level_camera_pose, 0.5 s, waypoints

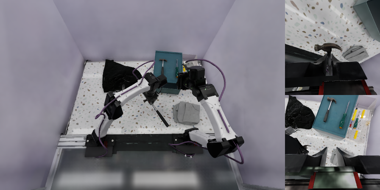R 237 685 474, -19 61 77, 98 4 20, 34. L 59 819 404, -6 99 12, 85 -1 52, 12. Camera 964, 0 87 49, 100 0 0
R559671368481561577598504520034 L515705351494599512585499552012

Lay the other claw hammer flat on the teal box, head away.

R554676351470559575594504534035 L515705351494599512585499552000
